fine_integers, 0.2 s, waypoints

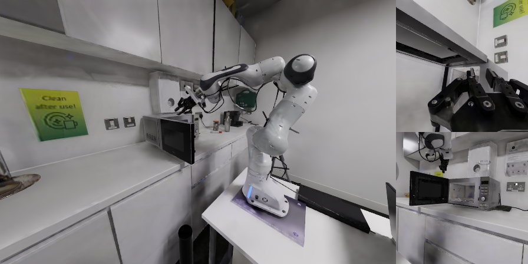R 521 149 301, 58 57 -58, 66 10 75, 30. Camera -139 627 353, 67 -70 -24, -72 -69 0
52137,14930,30052,14903,21854,13343,3014

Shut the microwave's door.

45653,25271,30612,15736,21999,8023,3021
